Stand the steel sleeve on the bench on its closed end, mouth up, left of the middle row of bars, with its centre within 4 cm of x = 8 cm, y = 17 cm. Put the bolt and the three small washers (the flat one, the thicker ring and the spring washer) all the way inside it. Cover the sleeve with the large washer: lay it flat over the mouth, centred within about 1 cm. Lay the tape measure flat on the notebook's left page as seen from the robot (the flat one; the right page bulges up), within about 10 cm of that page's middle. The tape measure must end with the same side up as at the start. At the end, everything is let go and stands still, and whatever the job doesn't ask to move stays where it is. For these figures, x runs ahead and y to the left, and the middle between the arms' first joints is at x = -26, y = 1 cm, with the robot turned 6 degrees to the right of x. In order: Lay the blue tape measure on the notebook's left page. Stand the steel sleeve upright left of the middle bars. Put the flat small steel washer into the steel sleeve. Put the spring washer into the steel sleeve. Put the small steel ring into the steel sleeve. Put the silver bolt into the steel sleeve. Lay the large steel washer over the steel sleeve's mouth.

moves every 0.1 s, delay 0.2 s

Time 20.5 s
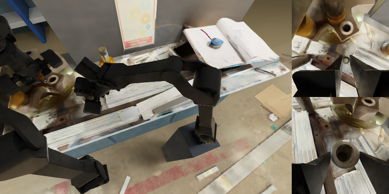C561 R431620321435575508501489599055 L395596327474593524568500573011

R503510499499501497506
R513504499498502495500
R521495498497503494500
R530493504495508493495
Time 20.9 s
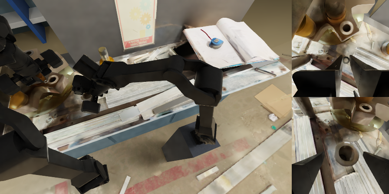C561 R431617321434574508501490599083 L395596327474593524568500573011

R534497512494511492495
R540509529491519489487
R543518541489525486490
R541523551487530485483 L512506497500504500490
